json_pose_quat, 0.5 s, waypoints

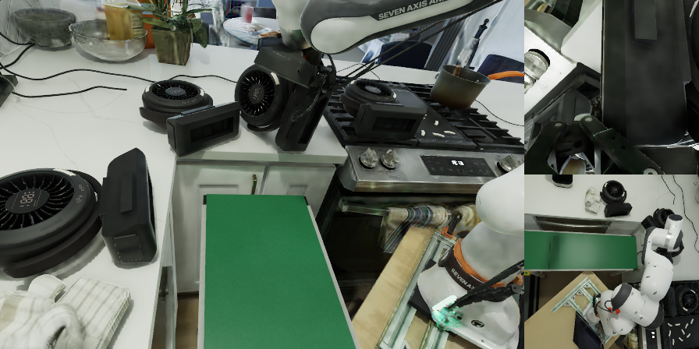R 525 -10 202, -2 -55 -84, 100 0 -2, 74. Camera 180 637 486, 44 -64 -63, -74 -66 15
{"arm": {"position": [0.525, -0.010, 0.202], "rotation": [0.194, 0.677, 0.678, -0.210], "gripper": 0.074}}

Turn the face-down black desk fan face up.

{"arm": {"position": [0.534, -0.002, 0.215], "rotation": [0.198, 0.677, 0.681, -0.197], "gripper": 0.034}}
